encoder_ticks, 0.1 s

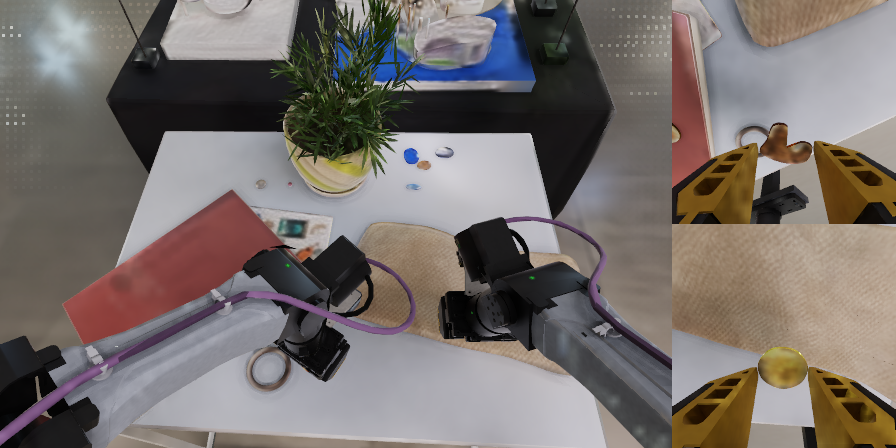R joints 20 84 51 -44 3 16, 270 -171 77, 23 3 -97, 6 -100 -2, 45. L joints -42 96 64 -58 0 -9, 215 67 78, 1 -1 -100, -54 -84 0, 53. Camera 47 -6 728, 51 6 -86, 6 -100 -4
2273,3000,2630,1546,2079,2230,45,1573,3135,2777,1391,2046,1941,53

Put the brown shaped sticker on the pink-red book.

2328,3053,2666,1563,2102,2278,34,1644,3118,2748,1388,2051,2024,46
